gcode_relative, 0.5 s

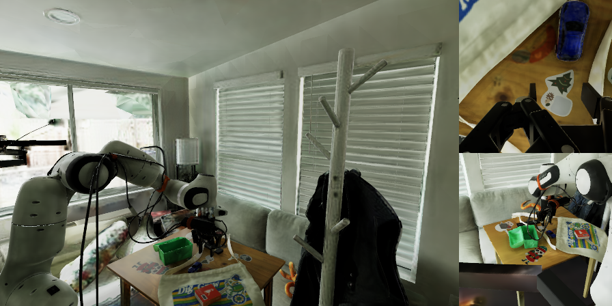R 576 25 49, -3 0 -100, -34 94 0, 54. Camera -34 -735 609, 70 71 -13, 71 -70 0

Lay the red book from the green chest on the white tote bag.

G91 G1 X-44.7 Y-4.0 Z-11.6 A0.0 B-0.1 C-1.9 S54.4
